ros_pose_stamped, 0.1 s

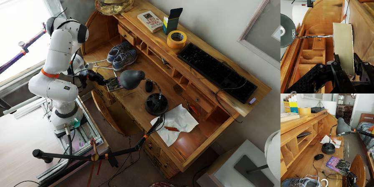R 312 101 276, 44 -90 0, -1 0 -100, 28. Camera 85 -674 1446, 28 42 -86, 83 -56 0
pose: {position: {x: 0.3125, y: 0.1009, z: 0.2756}, orientation: {x: -0.165, y: 0.689, z: -0.688, w: 0.157}}
gripper: {position: 0.0281}

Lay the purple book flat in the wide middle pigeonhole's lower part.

pose: {position: {x: 0.3087, y: 0.0987, z: 0.2808}, orientation: {x: -0.156, y: 0.686, z: -0.693, w: 0.156}}
gripper: {position: 0.0002}
